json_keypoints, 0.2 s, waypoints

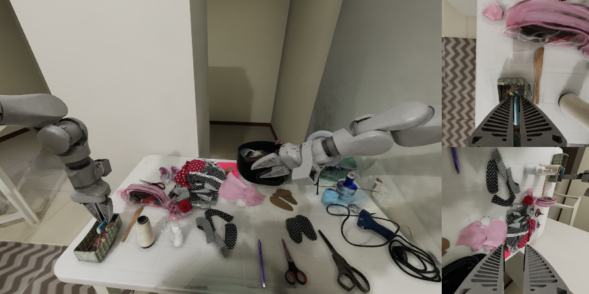R 408 -112 219, 42 64 -64, 0 71 70, 40. L 297 432 77, 0 0 -100, 1 -100 0, 10. Base. Camera -119 28 616, 87 0 -49, 1 -100 1
{"right": {"points": [356.6, -188.2, 296.2, 407.7, -133.3, 197.7, 407.5, -90.2, 240.1]}, "left": {"points": [296.6, 432.4, 196.8, 296.8, 417.0, 76.8, 296.4, 447.0, 76.7]}, "base": [0.0, 0.0, 0.000]}

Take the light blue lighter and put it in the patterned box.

{"right": {"points": [356.5, -188.0, 296.3, 407.6, -133.3, 197.7, 407.4, -90.0, 240.3]}, "left": {"points": [295.9, 432.6, 190.3, 295.9, 422.2, 70.3, 295.7, 442.2, 70.3]}}
